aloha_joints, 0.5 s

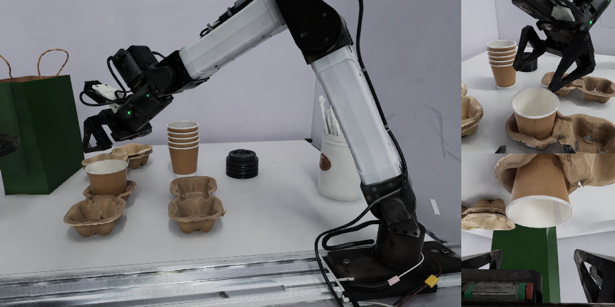R joints 58 117 88 -7 1 0, 304 94 150, 42 68 -60, -85 53 0, 91. L joints 4 80 12 60 75 7, 248 252 168, 32 -95 -4, -95 -32 1, 36. Camera -395 -84 339, 94 -13 -31, -13 -99 0
[0.066, 1.390, 0.204, 1.049, 1.305, 0.119, 0.39, 1.016, 2.042, 1.540, -0.131, 0.011, 0.001, 0.99]

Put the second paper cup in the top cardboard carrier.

[0.066, 1.390, 0.204, 1.049, 1.305, 0.119, 0.39, 0.900, 1.855, 1.396, -0.177, 0.029, 0.015, 1.00]
